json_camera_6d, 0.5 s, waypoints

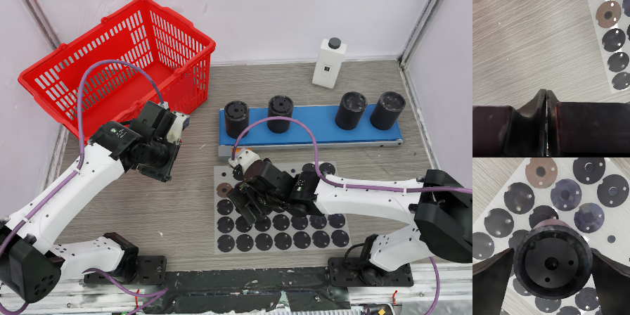R 50 110 930, -42 0 91, 72 -62 33, 87. L -170 40 875, 17 12 98, 93 30 -20, 0. Camera 945, -2 -50 -87
{"right": {"position": [0.050, 0.110, 0.930], "rotation": [-0.558, -0.788, -0.259, 0.717, -0.615, 0.328], "gripper": 0.087}, "left": {"position": [-0.170, 0.040, 0.875], "rotation": [0.321, -0.945, 0.065, 0.933, 0.303, -0.196], "gripper": 0.000}}

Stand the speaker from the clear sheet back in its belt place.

{"right": {"position": [0.050, 0.111, 0.933], "rotation": [-0.561, -0.787, -0.255, 0.717, -0.616, 0.326], "gripper": 0.087}, "left": {"position": [-0.170, 0.040, 0.875], "rotation": [0.321, -0.945, 0.065, 0.933, 0.303, -0.196], "gripper": 0.000}}
